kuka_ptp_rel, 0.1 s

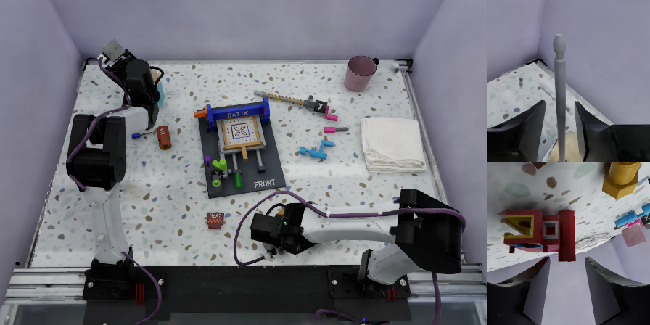R joints 72 85 44 -58 34 -39, 158 -185 64, 49 -30 -82, 82 47 33, 47. L joints -6 123 78 43 -43 -20, 591 359 158, 79 62 -4, 60 -74 32, 37. Camera -168 10 949, 48 0 -88, -1 -100 0

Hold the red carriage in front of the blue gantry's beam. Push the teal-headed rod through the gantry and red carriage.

R: GRIP(47.0)
L: PTP_REL {A1 0.05, A2 0.02, A3 0.15, A4 0.21, A5 -0.03, A6 0.00}
L: GRIP(35.7)
